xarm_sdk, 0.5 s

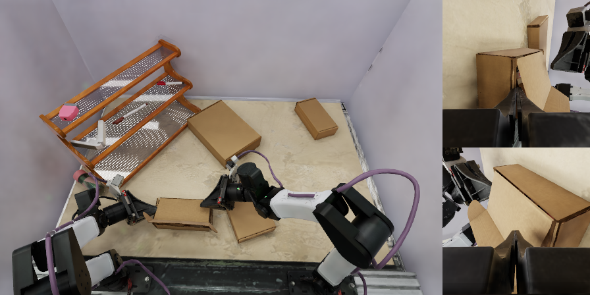R 218 56 89, 18 88 -45, -2 -45 -89, 0. L 203 222 60, 56 -76 -33, 5 -37 93, 0. Camera -89 -3 856, 56 1 -83, 3 -100 0
right.set_servo_cartesian([217.5, 56.3, 88.6, -116.6, -3.8, -9.9])
right.set_gripper_position(0)
left.set_servo_cartesian([202.8, 222.4, 60.0, 109.8, -9.9, 33.2])
left.set_gripper_position(0)

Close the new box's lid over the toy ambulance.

right.set_servo_cartesian([206.4, 54.1, 74.9, -126.4, -4.3, -11.1])
left.set_servo_cartesian([199.5, 232.9, 71.8, 109.6, -8.7, 32.2])
